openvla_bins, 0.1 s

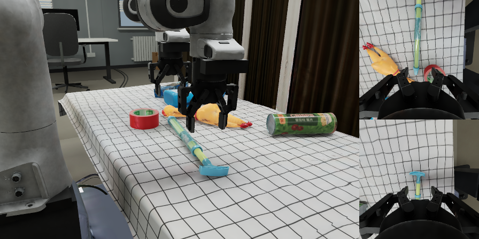R 62 14 650, -2 95 31, -94 9 -32, 68. L -30 -89 905, -1 95 31, -95 10 -31, 68. Camera 337, 1 -95 -32

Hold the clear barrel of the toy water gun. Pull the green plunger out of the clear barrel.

128 132 129 129 130 129 203 131 135 126 128 129 128 203
